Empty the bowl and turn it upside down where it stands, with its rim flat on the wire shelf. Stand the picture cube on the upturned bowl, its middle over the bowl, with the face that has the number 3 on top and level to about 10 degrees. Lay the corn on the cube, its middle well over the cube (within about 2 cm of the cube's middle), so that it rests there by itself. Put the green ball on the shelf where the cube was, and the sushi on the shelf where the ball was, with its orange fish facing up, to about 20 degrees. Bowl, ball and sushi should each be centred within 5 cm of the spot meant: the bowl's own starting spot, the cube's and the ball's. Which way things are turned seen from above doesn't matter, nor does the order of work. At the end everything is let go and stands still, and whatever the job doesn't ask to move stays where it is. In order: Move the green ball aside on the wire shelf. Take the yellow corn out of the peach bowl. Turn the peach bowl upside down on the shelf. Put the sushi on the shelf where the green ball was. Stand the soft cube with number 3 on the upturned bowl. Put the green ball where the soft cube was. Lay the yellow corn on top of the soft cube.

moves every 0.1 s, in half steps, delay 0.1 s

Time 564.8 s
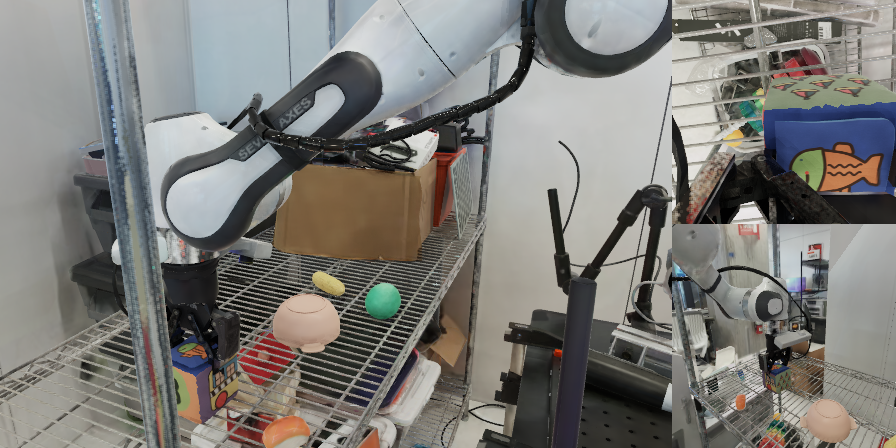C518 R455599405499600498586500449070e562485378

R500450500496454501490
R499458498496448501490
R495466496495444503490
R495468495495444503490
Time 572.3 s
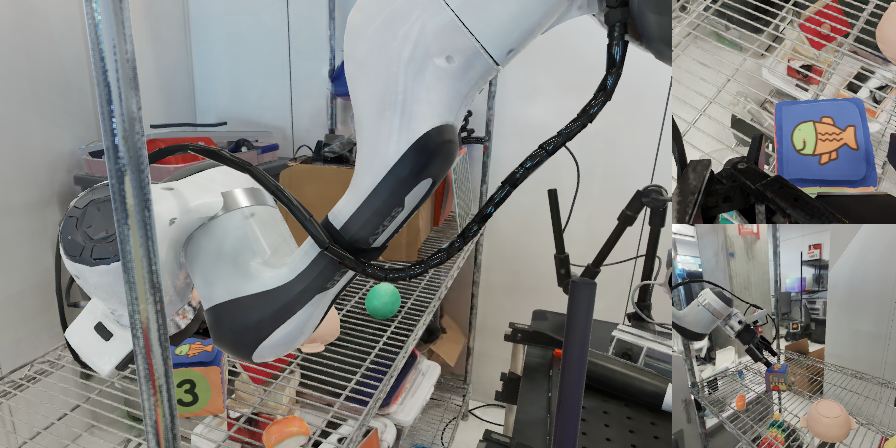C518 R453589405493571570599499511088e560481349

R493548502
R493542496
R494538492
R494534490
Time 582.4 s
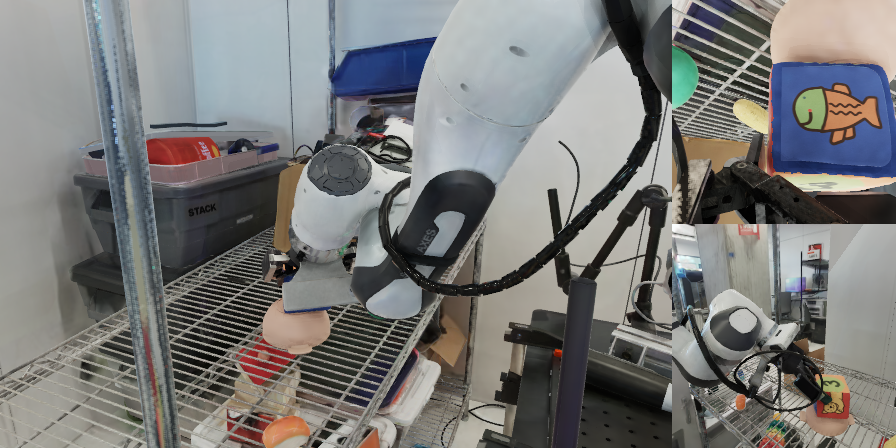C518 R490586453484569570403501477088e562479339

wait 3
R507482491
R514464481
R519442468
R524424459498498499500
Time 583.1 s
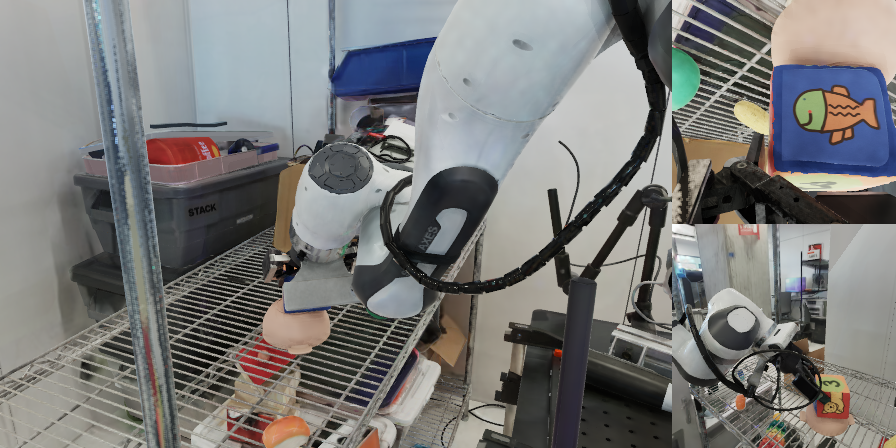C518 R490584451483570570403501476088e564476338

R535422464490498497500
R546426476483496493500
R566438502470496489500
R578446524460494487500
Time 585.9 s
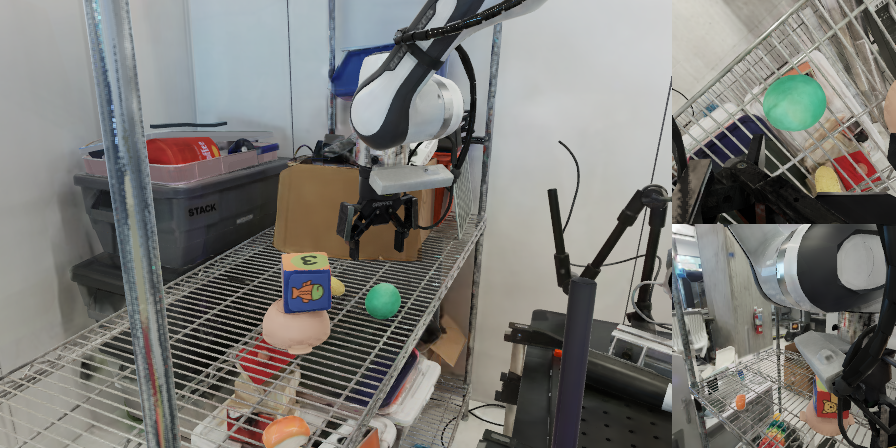C518 R522583467498600502410499456088e588450393

R513546514495510495500
R511546513495510495500
R513546514495510495500
R513544514497510495500
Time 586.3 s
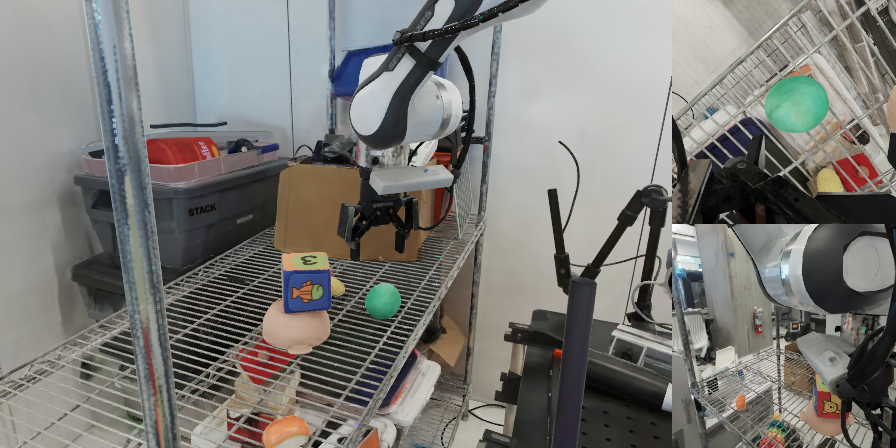C518 R522585468499600501410499456088e587451395

R511536511499508496500
R507522506499506498500
R501508502
hold
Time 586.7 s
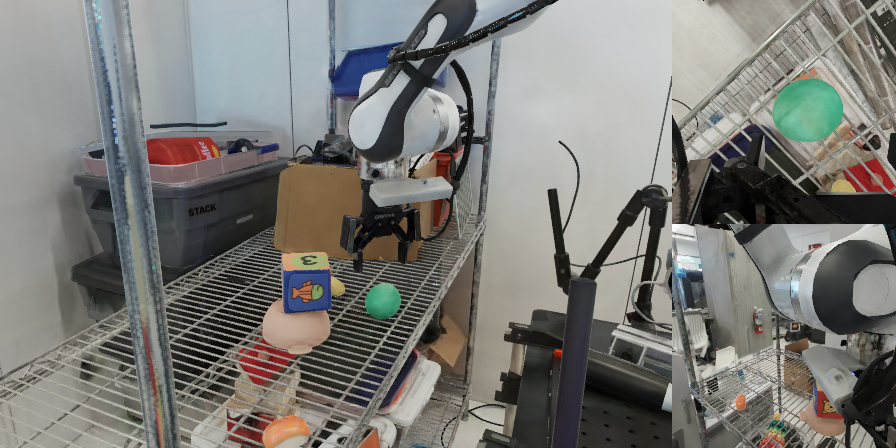C518 R523590469500600499409500459088e585454396

R501492498
R503492497
R505494495
R505494495
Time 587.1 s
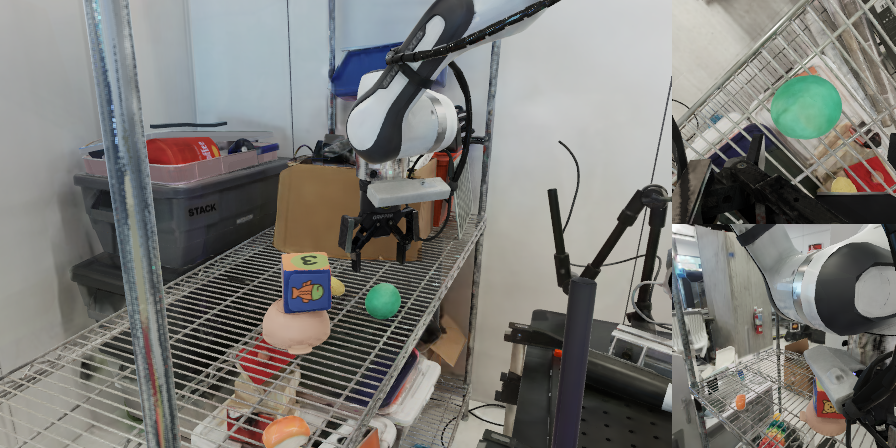C518 R523590470500600500408500460088e585455397

R505494495
R505494495
R505494495
R504494495
R504496495
R504498495
R504500495
R503500497
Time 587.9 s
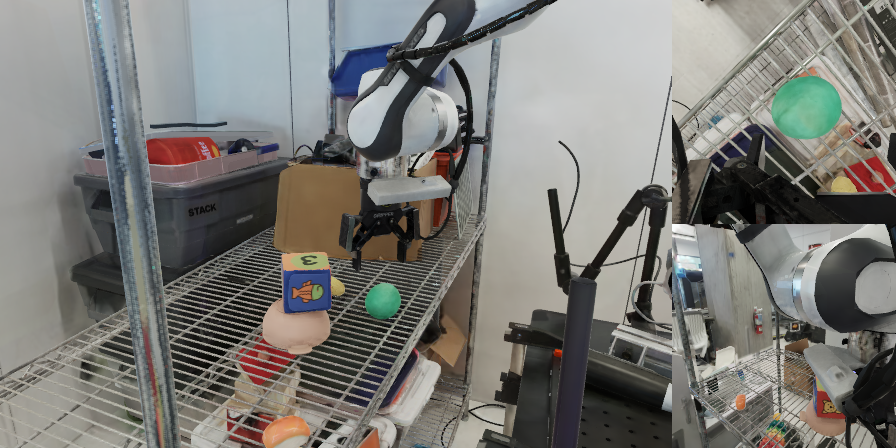C518 R523589469500600499408500460088e586454396

hold
hold
hold
hold
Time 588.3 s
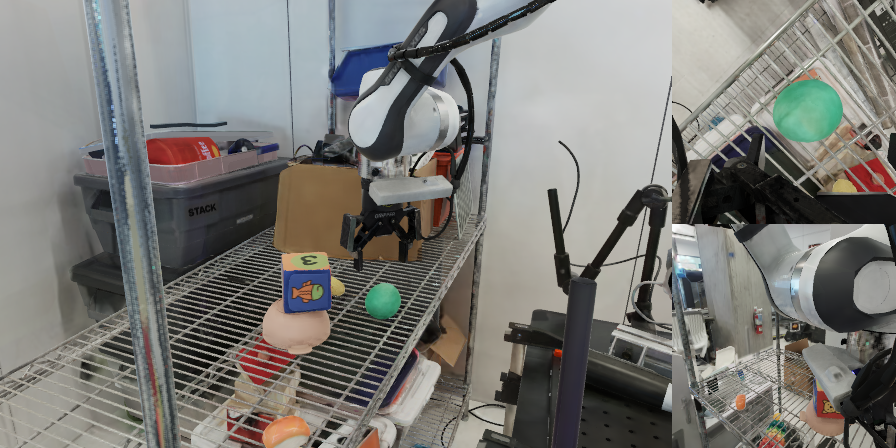C518 R523589469500600499408500460088e586454396

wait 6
R499512502
R500524500
R498548506
R497566512
R492566512
R490568512
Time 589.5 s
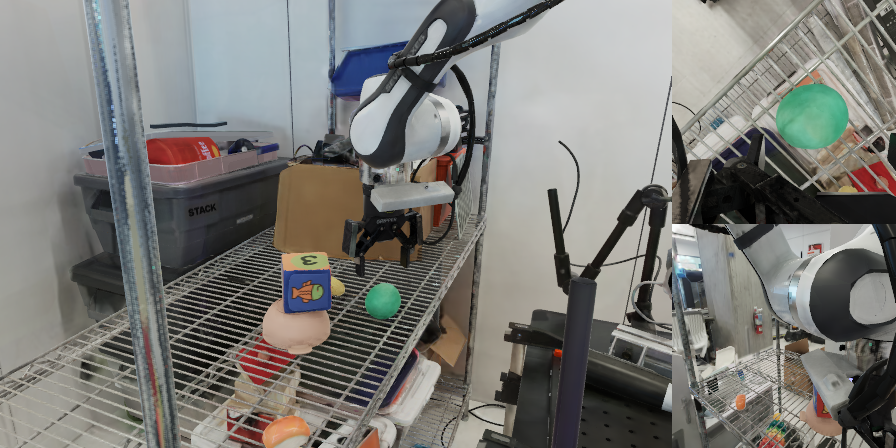C518 R525594469501600500408501460088e585456397

R487564511
R482558512
R480552511
R480544511
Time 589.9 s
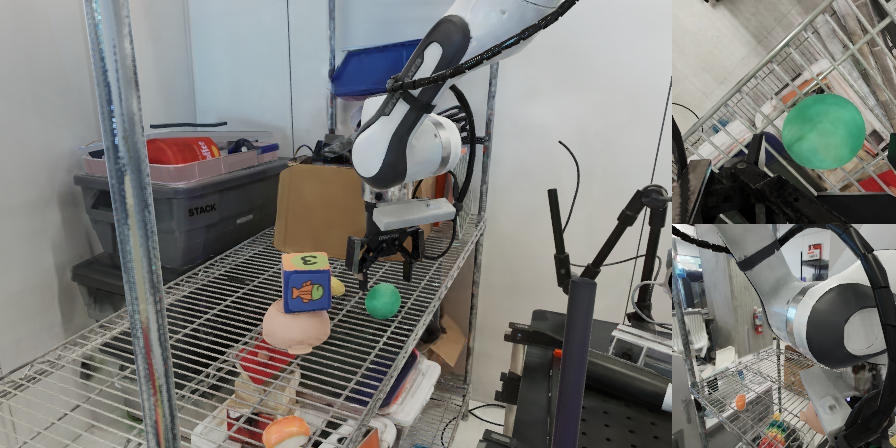C518 R526600469502600500408502460088e583459398

R483538510
R485534508
R488534505
R491534504
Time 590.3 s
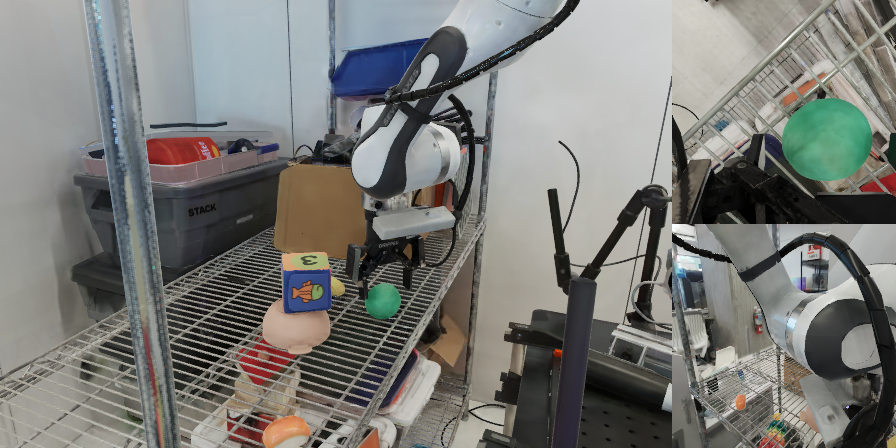C518 R526603469503600501408503460088e582461399

R493536502
R491530502
R491526504
R489520503
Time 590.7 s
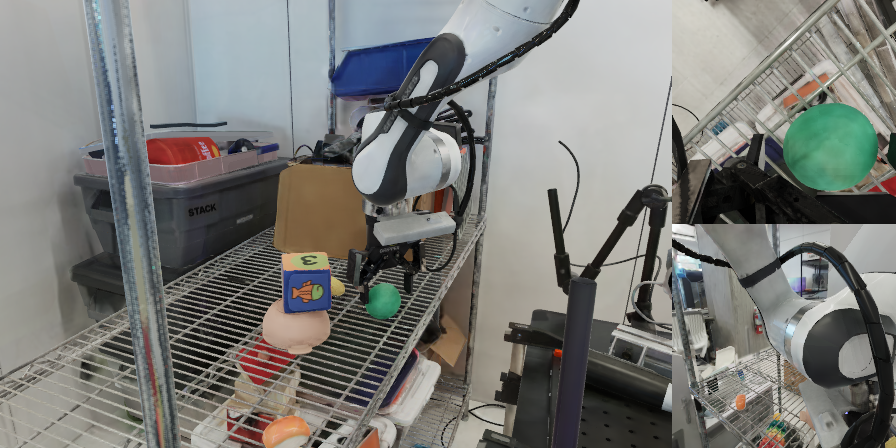C518 R527605468503600501408503460088e581462399

R489518503498498506500
R489518503498498506460
R489518503496498505460
R493518504497500503460
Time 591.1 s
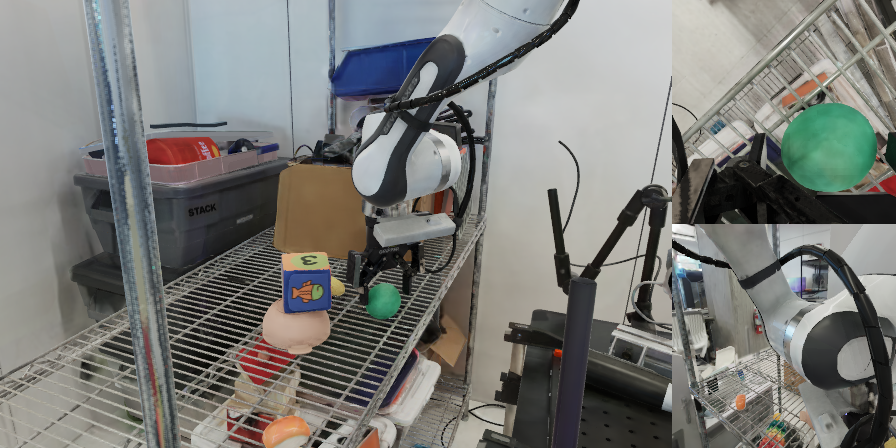C518 R526606468501600501409502459076e581463400

R494512507497500503460
R493506509499500502460
R495504505500500500460
R496504501500500500460
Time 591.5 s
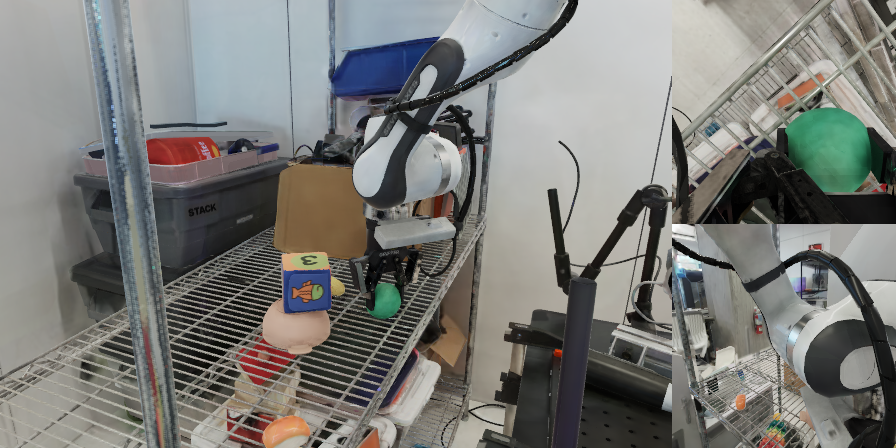C518 R526607469500600500409500460057e582464401

R496504499500500500460
R499502498
hold
hold
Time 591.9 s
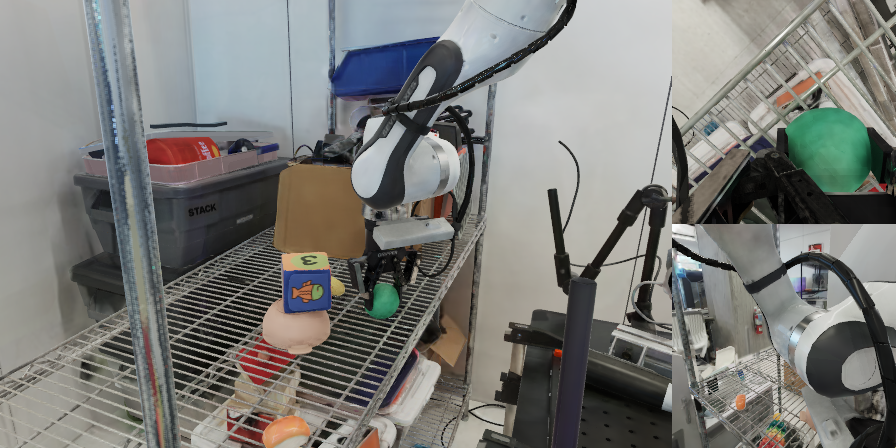C518 R525607469500600500409500460056e582463401

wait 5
R508480494
R514458487
R508426486
R503394480501498498490
R490364470501496498490
R484346460501496496490
R469346454503496497490
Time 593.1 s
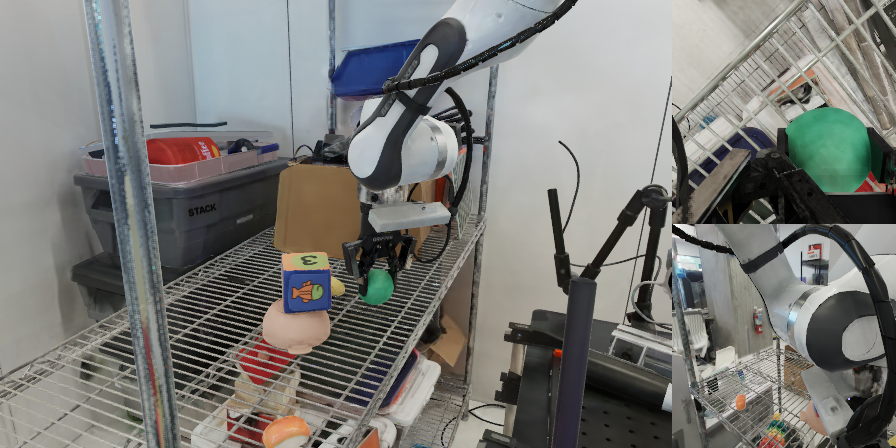C518 R520595468497600500409497458056e584458397

R460354449504496495490
R453372439504498495490
R449388430504498493490
R448412432504500493490
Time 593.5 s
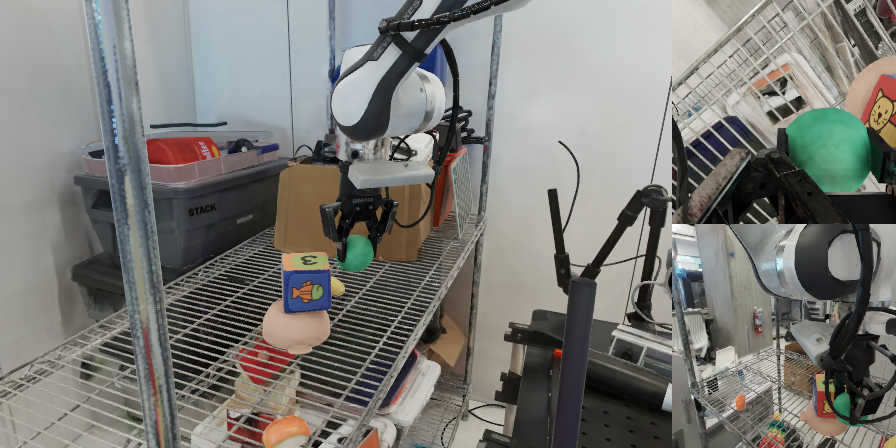C518 R509577459495600500411496455056e586450390

R451432437506500493490
R454446443506500493490
R453462452506500493490
R448474454506500493490
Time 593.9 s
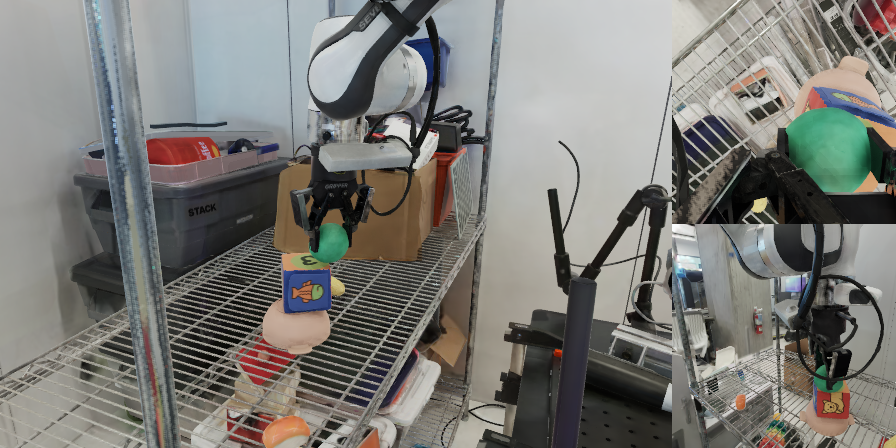C518 R498571448495600501412496452056e585447385

R445482460506502493490
R440490456506502493490
R436498453506500493490
R438502454506500493490
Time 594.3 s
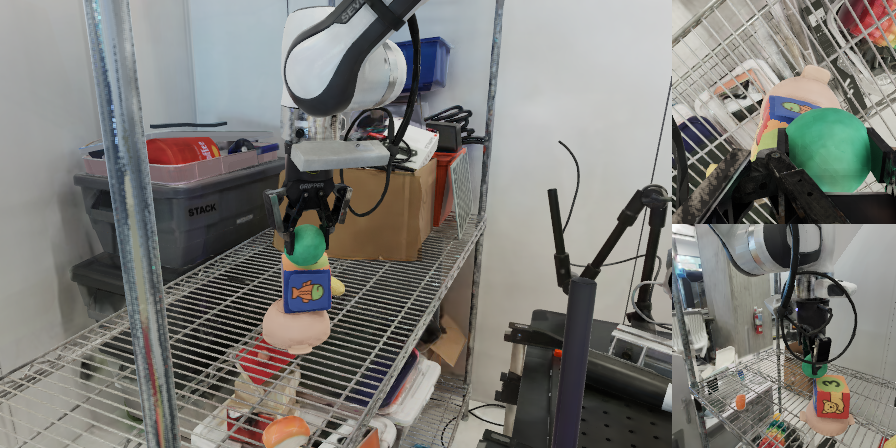C518 R489569440495600502413496451056e582449381

R438508454506500493490
R438512454506500493490
R441514457506502493490
R441520459508502494490
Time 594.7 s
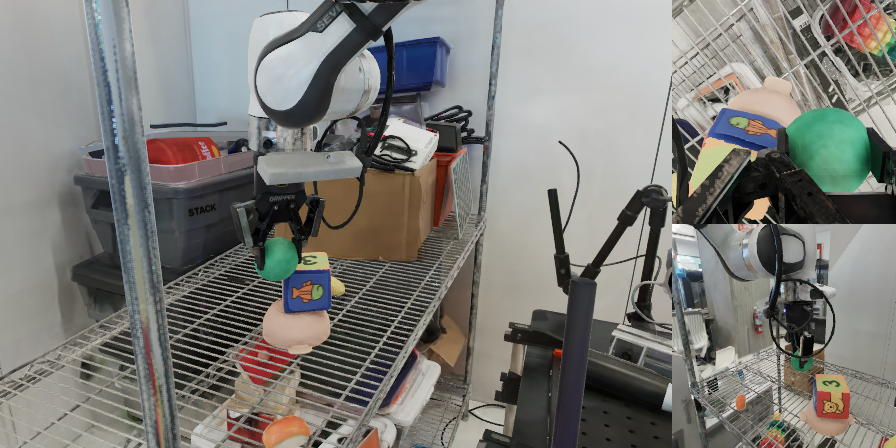C518 R479572430495600502414496449056e577454379

R438526460508502494490
R438530462508500494490
R440538462507500496490
R440544462507500496490
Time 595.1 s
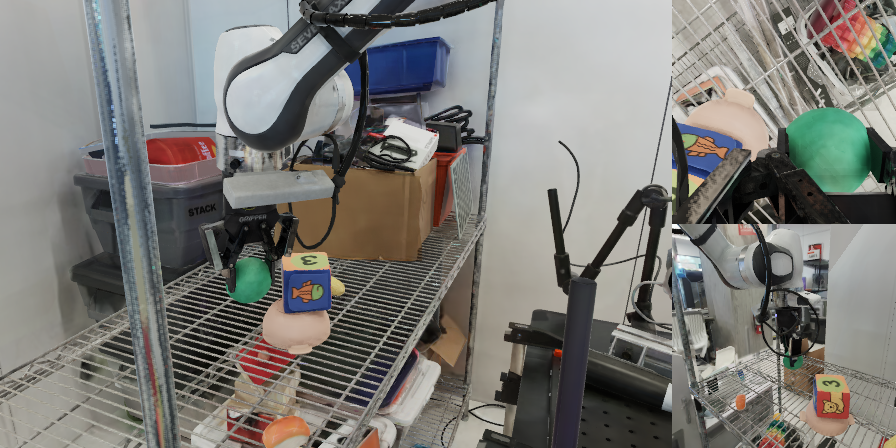C518 R469577421495600502415497448056e572460376

R443544465507500496490
R445550466509500496490
R447554467509500496490
R450556470509502496490
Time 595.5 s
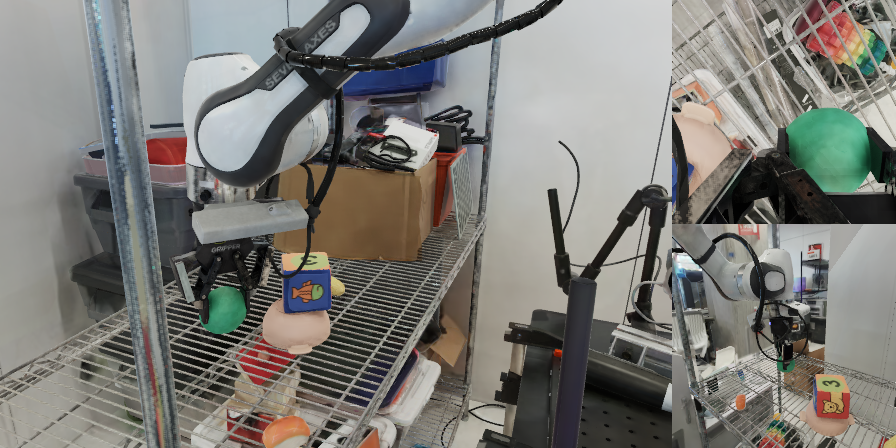C518 R462586413495600502416497447056e566469374

R454562473509502496490
R456562477509500498490
R461558483509500498490
R471540494509502498490
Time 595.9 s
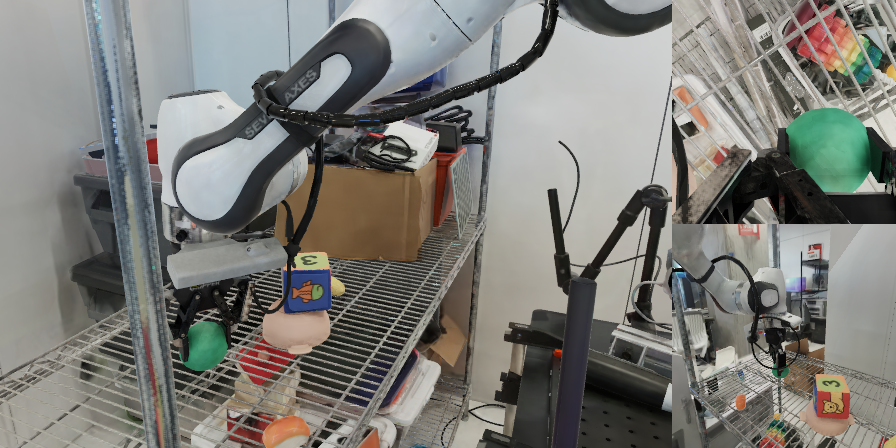C518 R456597407495600503416498445056e562478373

R475532501509502498490
R480526505509502498490
R482522503509502498490
R487520503509502498490
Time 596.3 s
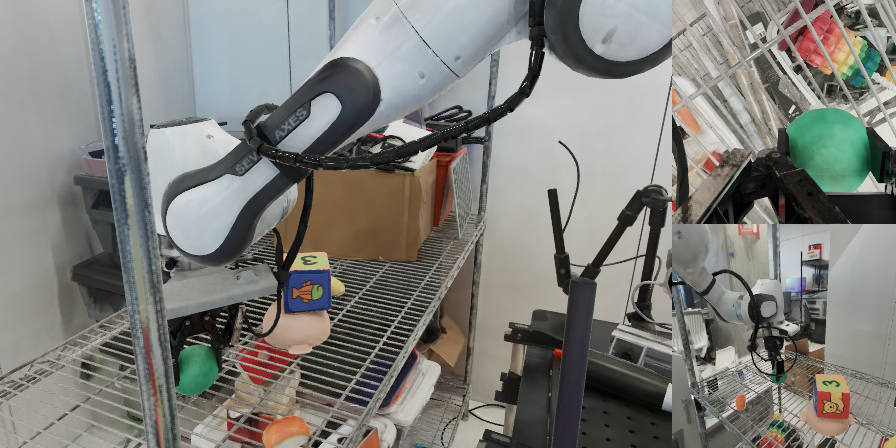C518 R454603405495600503416498445055e560485372

R489516503509502498490
R491512504509502498490
R496506507508502500490
R502504509508504500490
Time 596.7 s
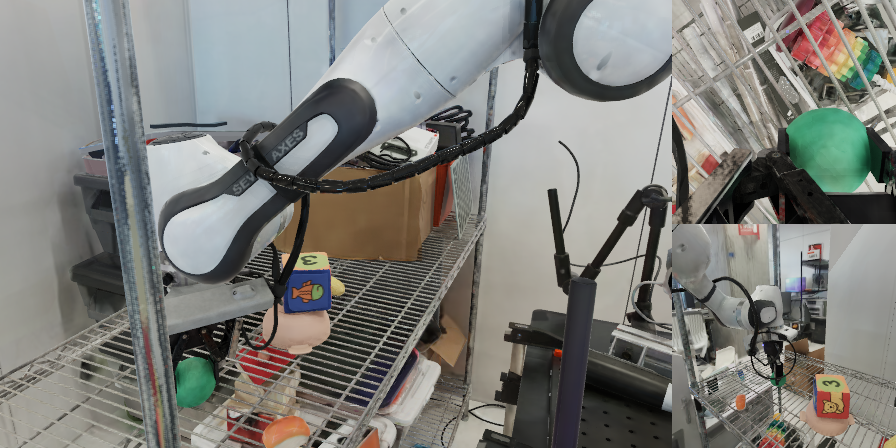C518 R453607404495600504417498445055e560488372

R507502510506504500490
R510502509507502498490
R510500509507502498490
R510500509507502498490
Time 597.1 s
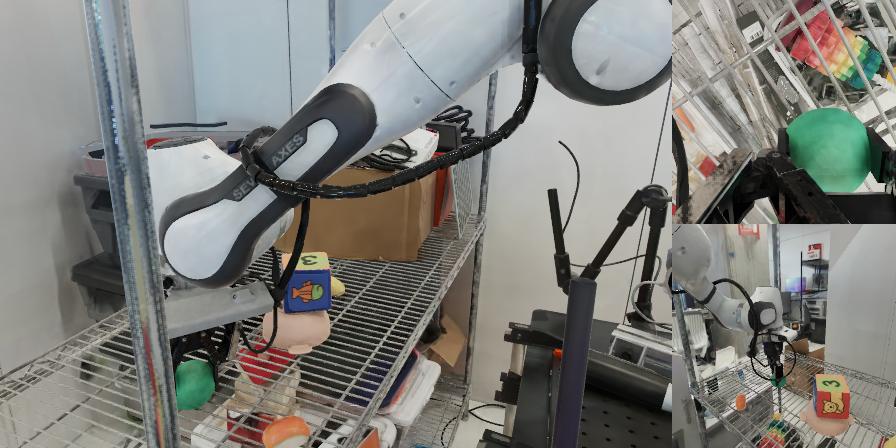C518 R453607404495600504417498445055e559489372

R510500509507502498490
R510500509507502498490
R510500509507502498534
R509500507506502500534
R509498505504502499534
R506496502502502499526
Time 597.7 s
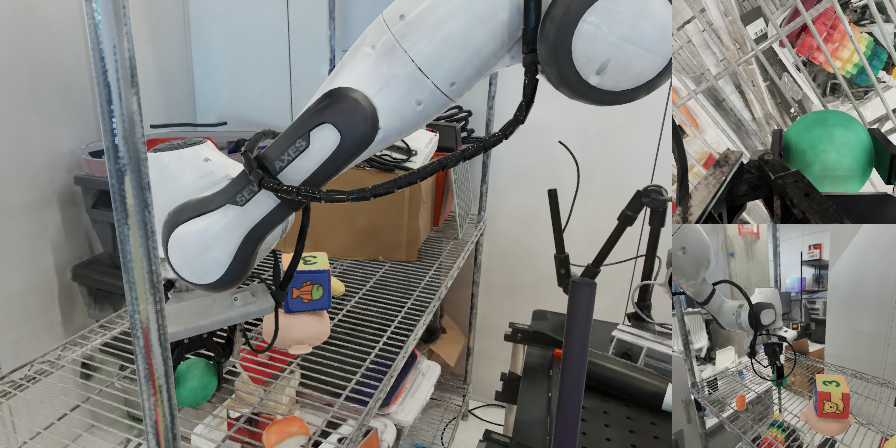C518 R454608406496600507416500445072e559489372

R502490499500502500516
R499486498500500500507
R498486499
R500488500
